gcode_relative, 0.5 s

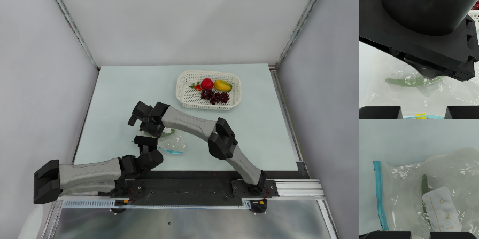R 233 134 95, 18 30 -94, 93 -37 6, 0. L 171 160 66, 86 -12 -50, -15 -99 -2, 12. Camera -177 1 955, 50 3 -87, 0 -100 -3

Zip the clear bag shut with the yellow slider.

T1 G91 G1 X-2.1 Y-0.7 Z6.8 A0.1 B0.8 C0.0 S0.0
T2 G91 G1 X-0.6 Y-1.5 Z0.9 A0.0 B-0.2 C0.2 S0.0
